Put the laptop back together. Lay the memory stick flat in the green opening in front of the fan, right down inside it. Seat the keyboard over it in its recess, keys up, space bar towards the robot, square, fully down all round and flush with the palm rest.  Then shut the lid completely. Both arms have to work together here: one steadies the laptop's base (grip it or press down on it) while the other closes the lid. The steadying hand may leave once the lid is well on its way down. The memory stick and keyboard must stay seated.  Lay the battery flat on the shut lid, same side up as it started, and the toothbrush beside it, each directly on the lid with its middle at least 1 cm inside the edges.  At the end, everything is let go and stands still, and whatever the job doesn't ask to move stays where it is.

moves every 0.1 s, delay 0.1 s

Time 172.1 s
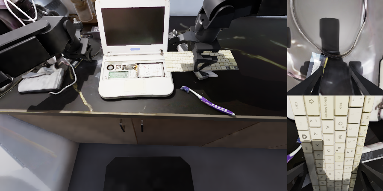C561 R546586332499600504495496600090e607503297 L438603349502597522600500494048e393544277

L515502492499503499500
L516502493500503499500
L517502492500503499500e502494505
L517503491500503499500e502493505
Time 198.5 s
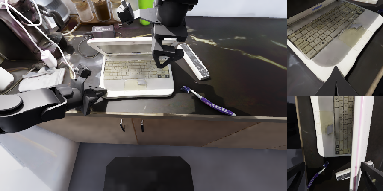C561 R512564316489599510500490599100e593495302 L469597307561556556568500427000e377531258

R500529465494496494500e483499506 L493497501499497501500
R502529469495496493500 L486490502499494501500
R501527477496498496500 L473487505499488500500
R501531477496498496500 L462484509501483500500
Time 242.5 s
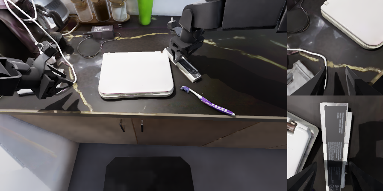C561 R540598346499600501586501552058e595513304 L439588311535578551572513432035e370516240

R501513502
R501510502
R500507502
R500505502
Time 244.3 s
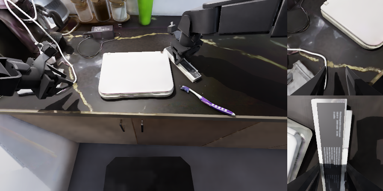C561 R541602347500600501586500551043e594515305 L439588311535578551572513432035e370516240

R499500500500500500460
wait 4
R500477500
R500455500
R487453499502491501490
R474459502504483502490
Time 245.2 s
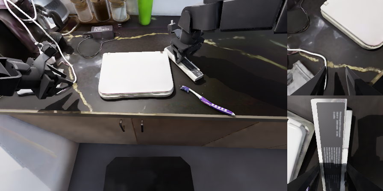C561 R540596345502600498585500552043e594513305 L439588311535578551572513432035e370516240

R468476496502480501490
R464484494502479500490
R467485497503479500490
R470486499503479500490
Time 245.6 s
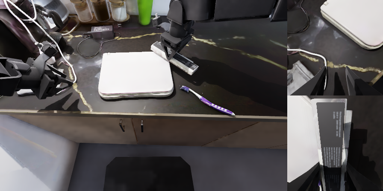C561 R528590343500600499568500573043e588508306 L439588311535578551572513432035e370516240

R471488500503481500490
R472489502503482500490
R471489502503481499490
R471489503504481499490
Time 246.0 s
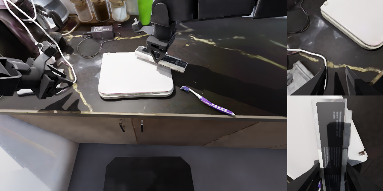C561 R515590339499600500543501590043e579507309 L439588311535578551572513432035e370516240

R471489503504481500490
R472489503503482500490
R473489504503483500490
R476490505504486500490
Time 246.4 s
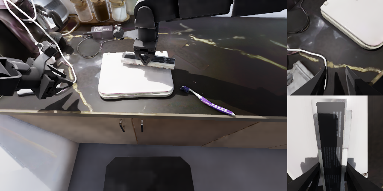C561 R503590337500600501515499599043e569507311 L439588311535578551572513432035e370516240

R482491505503490500490
R491497506502494500490
R496501508503497500490
R499504506502498500490
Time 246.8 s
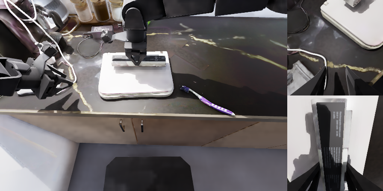C561 R495589337499600503501497600043e562507311 L439588311535578551572513432035e370516240

R498505503
R498506501500498500490
R498505501
R499504503501498500490
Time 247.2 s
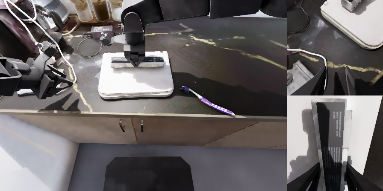C561 R494592337499600503497497600043e560509311 L439588311535578551572513432035e370516240

R499504503
R500502502
R500501502
hold
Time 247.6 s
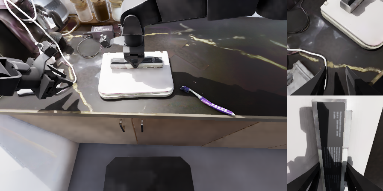C561 R493593337499600504496496600043e559510312 L439588311535578551572513432035e370516240

hold
R502501501
R502501501
R502501501
R502501501
hold
R502501501500500500516
R502501501500500500516
R502501501500500500515
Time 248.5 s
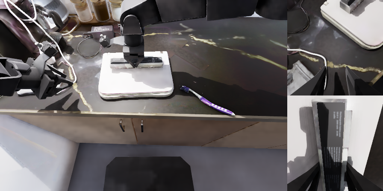C561 R493593338498600504496496600048e559510312 L439588311535578551572513432035e370516240

hold
R501498501
R501498501
R501498501
R501498501
R501498501
R501481501
R501464501
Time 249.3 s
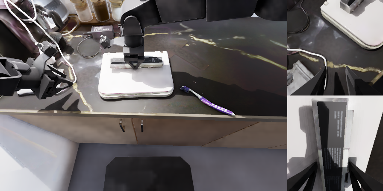C561 R493594337499600504495496600057e560509311 L439588311535578551572513432035e370516240

R512468494501504501500
R522480486502507501500
R530497473498506500500
R530500470497505500500
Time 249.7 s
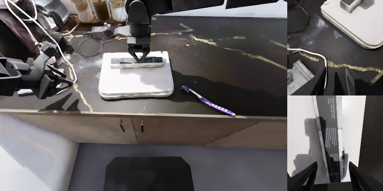C561 R500585336499600506505494600057e567504310 L439588311535578552572513432035e370516240

R529498470498506500500
R530496472498506500500
R530495473498505500500
R530495474499506500500
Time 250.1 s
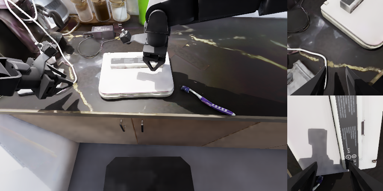C561 R512586328500600504516496599057e581503308 L439588311535578552572513432035e370516240

R529495474499507500500
R529495473499507500500
R529495473499506501500
R530496473498506501500
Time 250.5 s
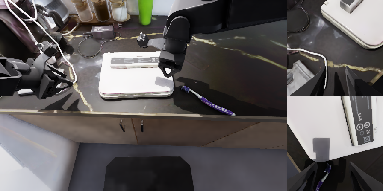C561 R525586320500600504529496596057e593502303 L439588311535578552572513432035e370516240

R530496474498507500500
R529495474499507500500
R528495474499507500500
R530495475499507501500
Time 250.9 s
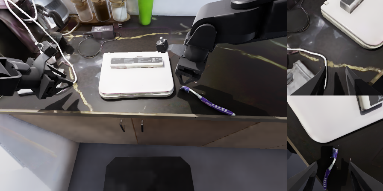C561 R537586312501600502540497592057e605502297 L439588311535578552572513432035e370516240

R530496475499507501500e534504476
R529495476500507500500e534505474
R527500476500507501500
R525505474498507501500
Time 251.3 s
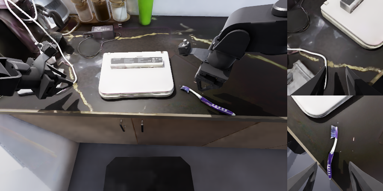C561 R550584305501600503551497586057e618502288 L439588311535578552572513432035e370516240

R525508475498507501500
R515507482498504501500
R505512488
R499517493
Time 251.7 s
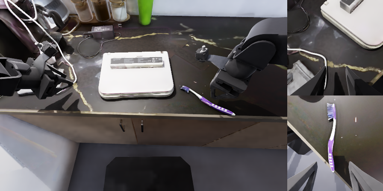C561 R559586300500600502559498581057e626505281 L439588311535578551572513432035e370516240

R500520492e501521503
R500516495e502520502
R498512496
R501508501
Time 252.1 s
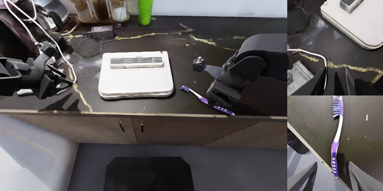C561 R558593297500600500557500582057e626510282 L439588311535578552572513432035e370516240

R501508501
R501509499
R501509499
R501509499e502512499
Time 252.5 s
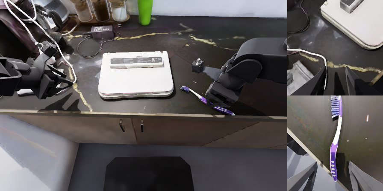C561 R558595298500600501558499582057e626512282 L439588311535578552572513432035e370516240

R501507499e502511499
R500503499
hold
hold
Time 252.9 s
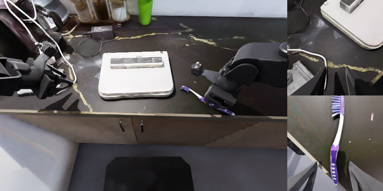C561 R559597297500600501558500582057e627515282 L439588311535578552572513432035e370516240

R501504501
R502507500
R502510499500502499500
R502510498
R501511497
R501510497e502512499
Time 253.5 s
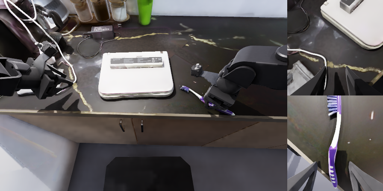C561 R559600298500600501559499581057e627516282 L439588311535578552572513432036e370516240

R500509497499501500500e502513498
R499506498
R501502500
hold
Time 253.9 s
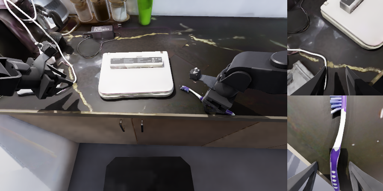C561 R559603297500600500559499581057e627519282 L439588311535578552572513432036e370516240

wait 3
R500501500500500500494
R500501500500500500494
R500500500500500500489
R500500500500500500489
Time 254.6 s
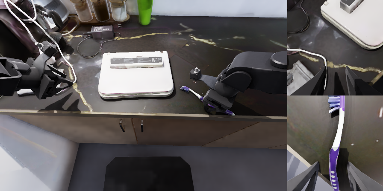C561 R559603297500600500560499580050e627520282 L439588311535578552572513432036e370516240

R500500500500500500489
R500500500500500500489
R500500500500500500489
R500500500500500500489
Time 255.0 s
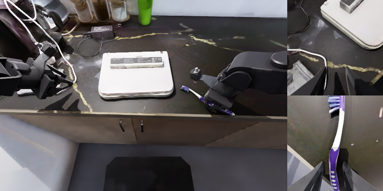C561 R559603297500600500560499580032e627520282 L439588311535578552572513432036e370516240

R500500500500500500489
R500500500500500500489
R500500500500500500489
R500500500500500500491
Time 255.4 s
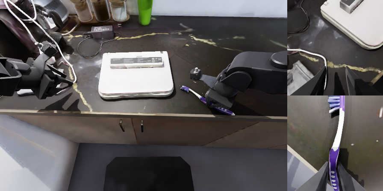C561 R559603297500600500560499580015e627520282 L439588311535578552572513432036e370516240

R500500500500500500493
R500500500500500500494
R500500500500500500495
R500500500500500500504
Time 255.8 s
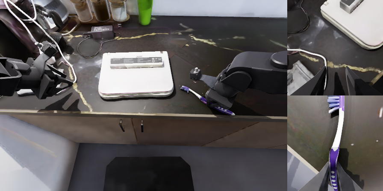C561 R559603297500600500560499580012e627520282 L439588311535578552572513432036e370516240

hold
hold
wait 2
R500477500
R500455500
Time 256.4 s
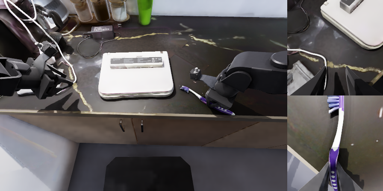C561 R560602296501600500560500580012e627519282 L439588311535578552572513432036e370516240

R484456508503495502500
R468471514504489502500
R460485510500486501500
R472490510501491500500
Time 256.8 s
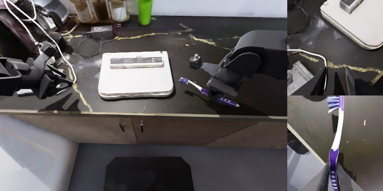C561 R554591298501600500554499584012e625514283 L439588311535578552572513432036e370516240

R476490516503493500500e475483521
R471492515501490500500e469482524
R463492517502487499500
R475495513502493500500
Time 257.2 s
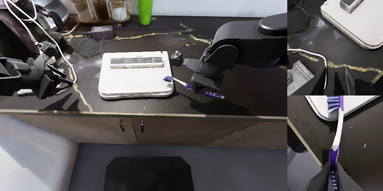C561 R543589303500600501543499590012e615511293 L439588311535578552572513432036e370516240

R476495513501493500500
R471495515501490500500e469487517
R461495517502488500500e459486522
R476494513502492499500
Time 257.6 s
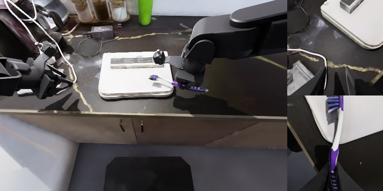C561 R532589307499600502531499595012e604510299 L439588311535578552572513432036e370516240

R478496513501493499500
R472496515501491499500
R461495517502489500500
R473494512501493500500
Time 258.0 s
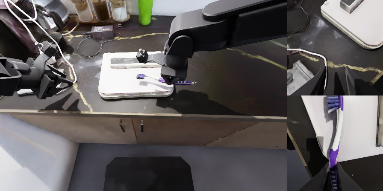C561 R521589311500600503518497598012e593508305 L439588311535578552572513432036e370516240

R476495514501494500500e472488507
R473495514501491500500e468487508
R468494516503490499500
R474494513502493499500
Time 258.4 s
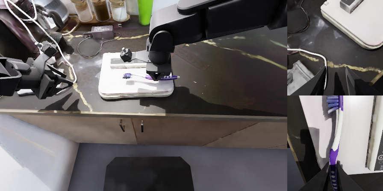C561 R511589315499600503506497600012e582506308 L439588311535578552572513432036e370516240

R483500512502496499500
R487505509502497500500
R490507505501497500500
R492508502
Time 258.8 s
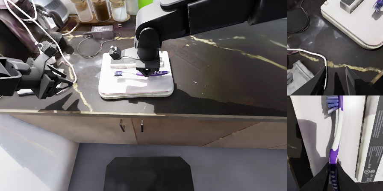C561 R504589319499600505500495600012e575506310 L439588311535578552572513432036e370516240

R493510500500497499500
R493509499500497499500
R493507499
R494507500499497500500
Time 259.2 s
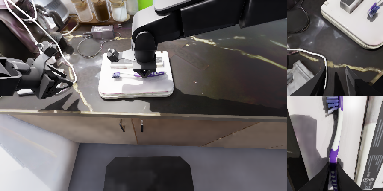C561 R502592320499600505498495600012e572508310 L439588311535578552572513432036e370516240

R494507500499497500500
R496505500
R497503498
R498502497
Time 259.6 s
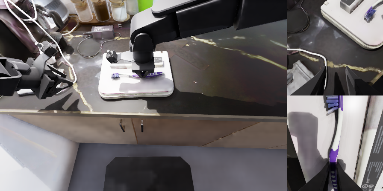C561 R501594321499600505496495600012e571509311 L439588311535578552572513432036e370516240

R498502497
R498501498
hold
hold
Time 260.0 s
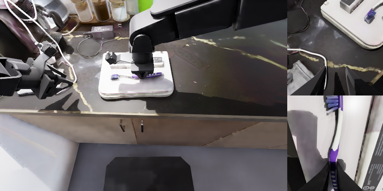C561 R500594320499600504495495600012e570509311 L439588311535578552572513432036e370516240

hold
hold
R500500500500500500525
R500500500500500500525
R500500500500500500517
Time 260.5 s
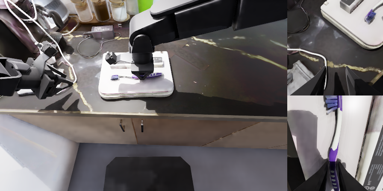C561 R500594320499600504495496600026e570509311 L439588311535578552572513432036e370516240

hold
hold
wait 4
R500484500
R500470500
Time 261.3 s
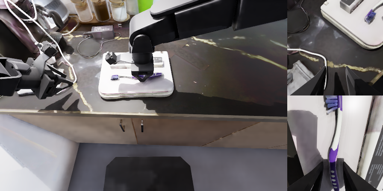C561 R500594320499600504495496600035e570509311 L439588311535578552572513432036e370516240

R499473500
R499468503
R502471499
R501468500
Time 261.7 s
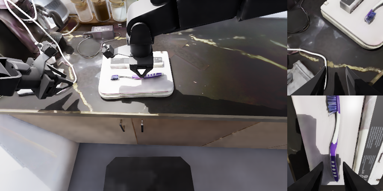C561 R500587320500600503495497600035e570505310 L439588311535578552572513432036e370516240

R501476502
R501481501e500478495
R503483499e500478494
R504480502
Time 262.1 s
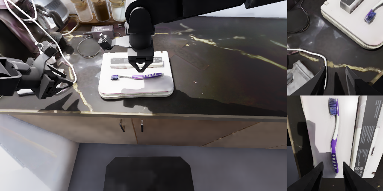C561 R500580320499600503496497600035e571500309 L439588311535578552572513432036e370516240

R501484498
R500486497
R500484498
R499483499e498480494
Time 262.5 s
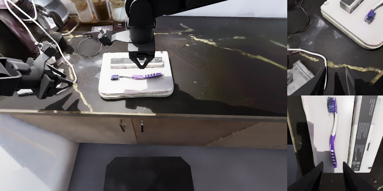C561 R500577320500600504496496600035e571495308 L439588311535578552572513432036e370516240

R500484499e498479494
R503487500
R500492497
R500495496
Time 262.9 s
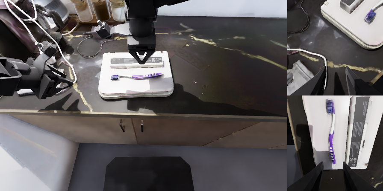C561 R500573321499600505496495600035e570491307 L439588311535578552572513432036e370516240

R500495496
R500495496
R500495496
R500496498
R500497499
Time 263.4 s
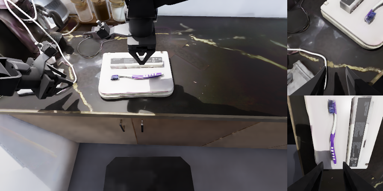C561 R500573320499600504496496600035e570491306 L439588311535578552572513432036e370516240

hold
hold
hold
hold
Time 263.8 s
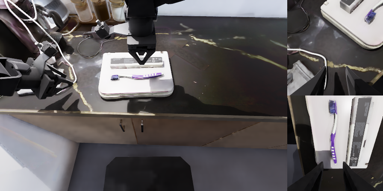C561 R500572320499600504495496600035e570490306 L439588311535578552572513432036e370516240

hold
hold
hold
hold
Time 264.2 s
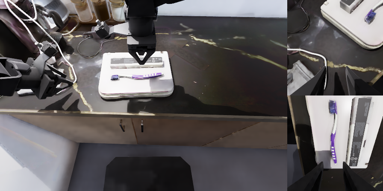C561 R500572320499600504495496600035e570490306 L439588311535578552572513432036e370516240

hold
hold
hold
hold
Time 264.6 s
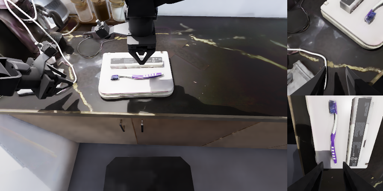C561 R500572320499600504495496600035e570490306 L439588311535578552572513432036e370516240

hold
hold
